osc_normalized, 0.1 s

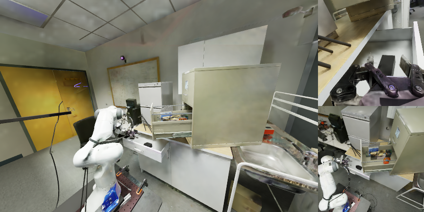R 528 257 23, 45 -84 -31, -89 -39 -26, 57. Camera -168 -561 658, 80 55 -24, 55 -83 -6

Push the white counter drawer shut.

[-0.150, 0.049, -0.056, 0.075, -0.091, 0.136, 0.09]
